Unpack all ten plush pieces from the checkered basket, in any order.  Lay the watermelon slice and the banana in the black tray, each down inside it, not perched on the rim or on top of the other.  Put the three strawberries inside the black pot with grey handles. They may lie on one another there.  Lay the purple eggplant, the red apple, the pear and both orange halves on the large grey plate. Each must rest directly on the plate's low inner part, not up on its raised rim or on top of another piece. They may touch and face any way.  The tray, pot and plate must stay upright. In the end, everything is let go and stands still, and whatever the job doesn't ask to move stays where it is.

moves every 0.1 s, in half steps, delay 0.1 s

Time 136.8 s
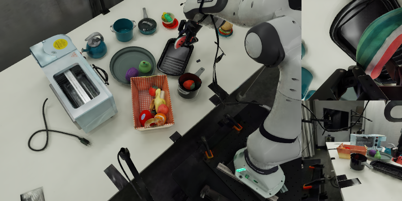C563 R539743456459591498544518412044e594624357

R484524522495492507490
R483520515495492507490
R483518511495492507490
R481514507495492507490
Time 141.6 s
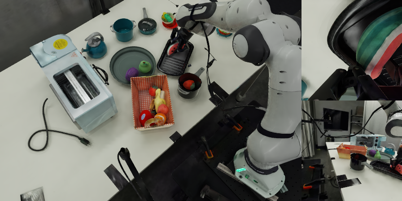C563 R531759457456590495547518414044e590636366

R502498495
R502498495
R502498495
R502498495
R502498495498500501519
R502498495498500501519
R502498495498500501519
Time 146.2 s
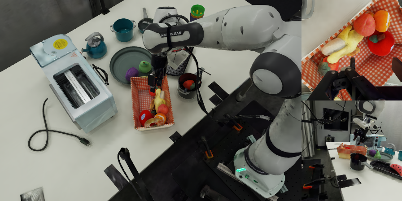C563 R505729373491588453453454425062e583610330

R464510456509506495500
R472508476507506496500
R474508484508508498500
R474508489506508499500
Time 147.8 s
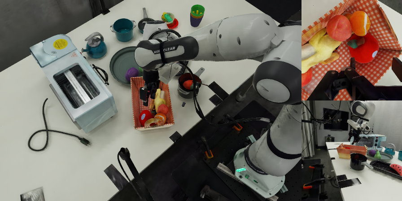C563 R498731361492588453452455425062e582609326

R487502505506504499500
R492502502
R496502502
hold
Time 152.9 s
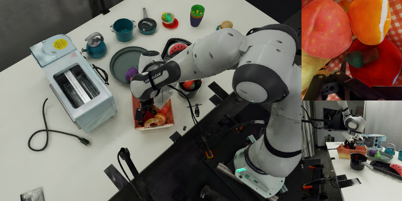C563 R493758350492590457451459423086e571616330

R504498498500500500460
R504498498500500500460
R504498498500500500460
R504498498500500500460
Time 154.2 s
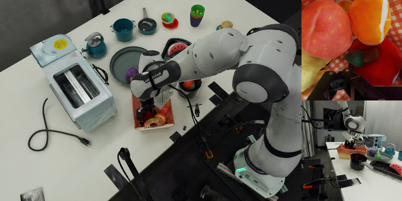C563 R493755353491590458451459423067e572615330

R491394615522498500490
R497382614528500497490
R504380606529500496490
R510380603529500496490
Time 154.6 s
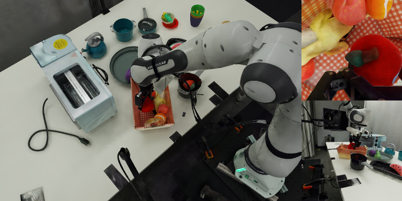C563 R492738369490595469452468418067e578611327

R514384603531500495490
R513392610531500495490
R512400617531500495490
R506424618529500494490
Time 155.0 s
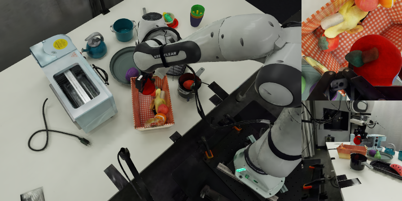C563 R494722383490598483452480414067e583608324

R501444616526502494490
R498460611524502494490
R493482614520502494490
R486498617517500494490
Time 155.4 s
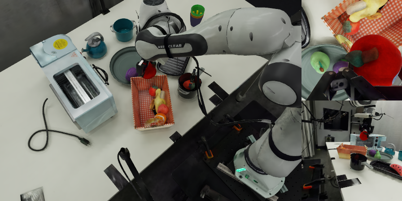C563 R495715395490599492452488413067e584608325

R481512622515500495490
R475530623511500495490
R473542624508498494490
R470548623506498495490
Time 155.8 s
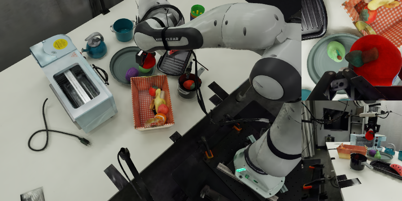C563 R493717410490599496450492413067e579612331

R469556619506496495490
R468560617504496495490
R468562613504496495490
R466566609503496496490
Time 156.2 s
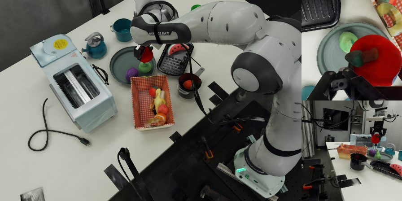C563 R491723421491600497451493413067e573619338

R467568607
R467568602
R472554582
R475548574
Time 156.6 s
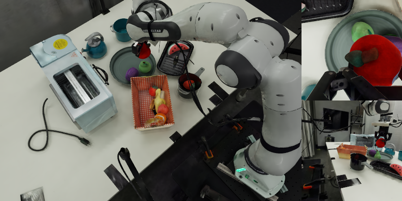C563 R488731432492600498451494413067e568627346

R476542564
R478536558
R481534555
R483532551
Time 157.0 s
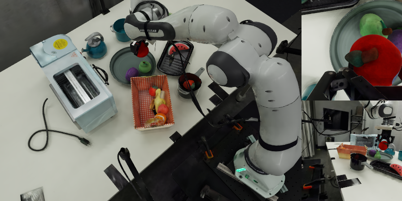C563 R486736437492600498451494413067e565634350

R485528546
R488526542
R490524541
R490524539
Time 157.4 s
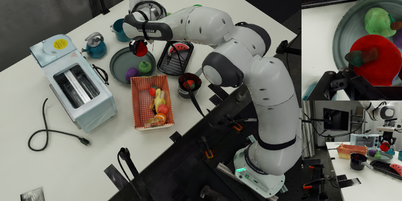C563 R484738440493600498451494413067e563638353

R492524538
R492520533
R495516530
R495512525
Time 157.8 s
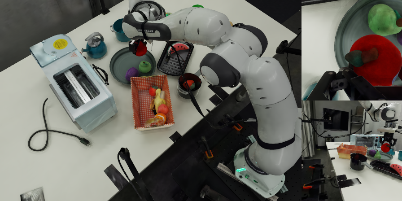C563 R484740442493600498451494413067e562640354

R497510524
R497510521
R497512521
R499512521
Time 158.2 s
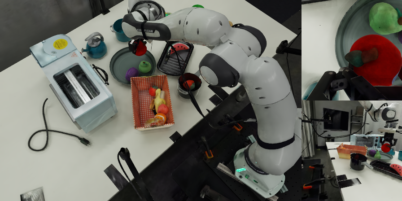C563 R484740443493600498452495413067e562642355

R498508514
R497504508
R496498502
R497496499
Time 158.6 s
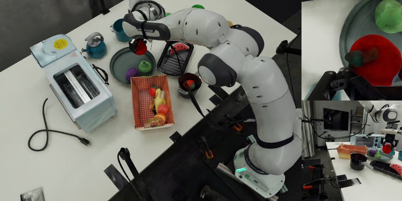C563 R483742445492600498452494413067e562644356

R499496498
R501498497
R504500498
R504500498
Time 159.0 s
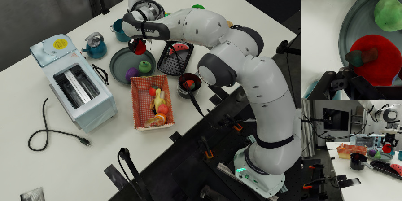C563 R483741445492600498452495412067e562644356

R504500498
R504500498
R503500496
R503500496
R500524496
R498542496
R496556497
R494548501
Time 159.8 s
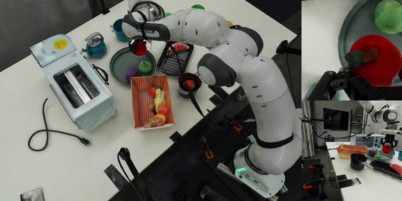C563 R484745444493600497452494412067e562645357

R492544506
R488536508505502504490
R489530510505502504490
R489528510505502504490
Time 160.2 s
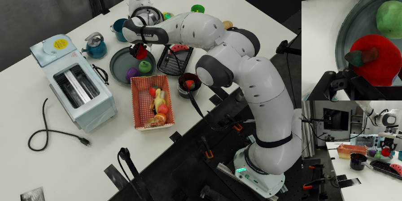C563 R484751443494600496452494412067e561648357

R488526508504502503490
R488524508505502504490
R488524511505502504490
R488524511505502504490
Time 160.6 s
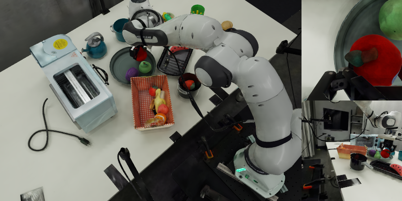C563 R483754443494600496452494412067e560649358

R489520510505502504490
R489514510505502504490
R489508510505502504490
R489504510
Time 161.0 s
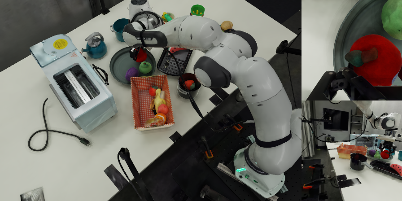C563 R483756443494600496452494412067e560650358

R489504510
R492504506
R495504503
R496504502
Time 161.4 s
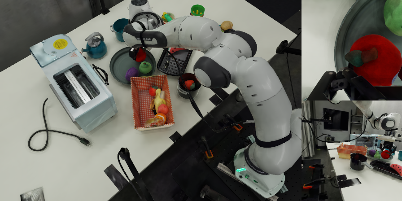C563 R482756445492600498452495412067e560650358

hold
hold
hold
hold
R499498498500500500519
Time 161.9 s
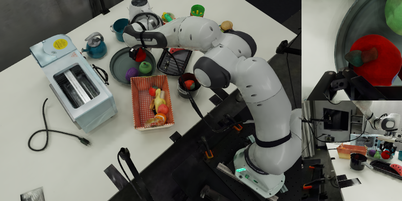C563 R482756445492600499452495413067e560651358

R499498498500500500519
R499498498500500500519
R499498498500500500513
hold
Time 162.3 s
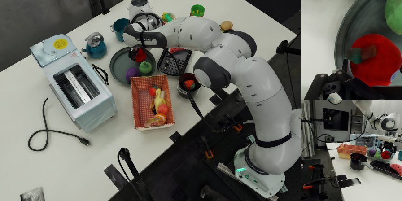C563 R482756445492600499452495413086e560651358

hold
hold
hold
hold
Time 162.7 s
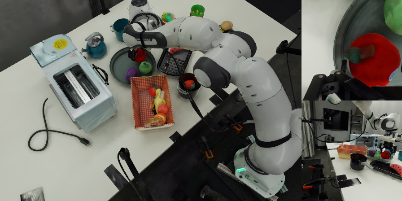C563 R482756444492600498452495413086e560651358

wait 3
R488478511
R471456522
R461434520
R456424516
R468428494
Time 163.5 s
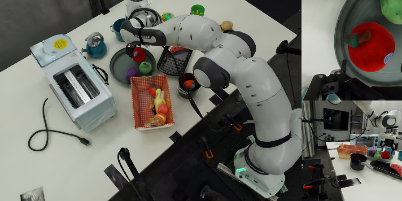C563 R477747446490600499452495412086e559651358

R480436474
R501452450497500495500
R520458429496502493500
R538464411495508491500
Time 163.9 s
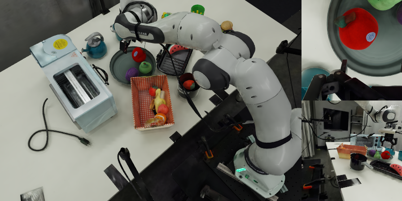C563 R473739441490599499452494413086e559646354

R549466401495514491500
R556470398493524490500
R558476394492532488500
R560480393491540487500
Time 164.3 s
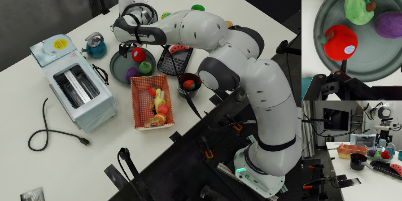C563 R477735428494600496441494419086e561635348

R558482394491546487500
R555484396491550487500
R554484394491550487500
R552484395491550487500
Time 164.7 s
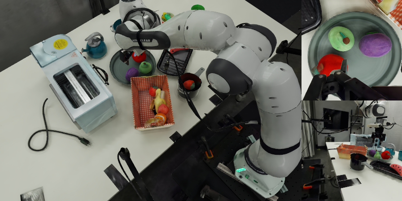C563 R481733417498600493425494434086e563628341

R554486394490550485500
R554486394492550484500
R556486393491550482500
R556484393491550482500
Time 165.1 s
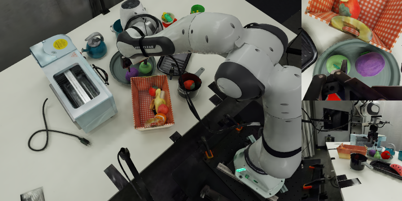C563 R486732402503599489409499459086e567620334

R557484392492550479500
R557484392492550479500
R557486392492550479500
R556488393494548479500
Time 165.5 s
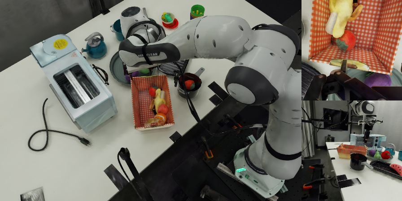C563 R492731388508599485401506484086e570615328

R556490393494548479500
R556492393495548478500
R557494395495548478500
R557496397496546479500
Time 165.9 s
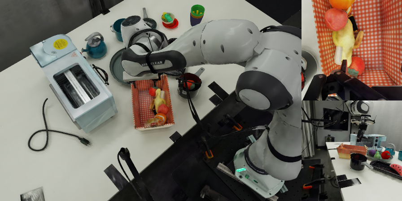C563 R497731374513597481402515508086e574612323

R556498398496544479500
R547496425497530486500
R543496431498522487500
R539496435497516490500
